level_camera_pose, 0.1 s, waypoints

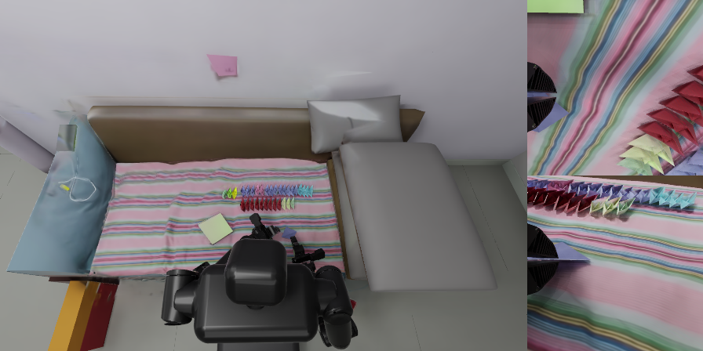R 190 1458 338, -17 58 79, 20 81 -55, 2. L 97 1434 377, 44 84 33, 73 -54 41, 4. Camera 1489, 1 89 46, 100 -1 0
R547864334483558579520581445002 L524858344544584533573446541004

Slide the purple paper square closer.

R540864333485561578520579442001 L524858345543584532574446540003
